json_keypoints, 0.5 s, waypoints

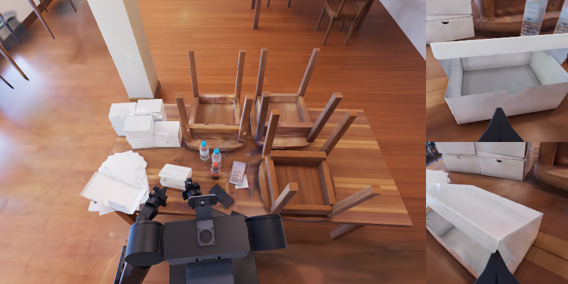R 404 112 97, 86 40 -33, 39 -92 -10, 0. L 384 228 80, 86 -43 -29, -44 -90 1, 0. Camera -180 -24 1324, 57 -3 -82, -8 -100 -2
{"right": {"points": [301.0, 63.8, 136.4, 399.8, 121.0, 98.2, 407.6, 102.7, 96.3]}, "left": {"points": [281.4, 279.5, 114.6, 379.7, 219.3, 79.8, 388.6, 237.2, 79.7]}}

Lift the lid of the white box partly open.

{"right": {"points": [300.9, 60.1, 131.5, 400.3, 115.1, 91.5, 407.8, 96.7, 90.0]}, "left": {"points": [268.3, 246.1, 119.4, 372.1, 193.1, 89.2, 379.6, 211.7, 89.0]}}
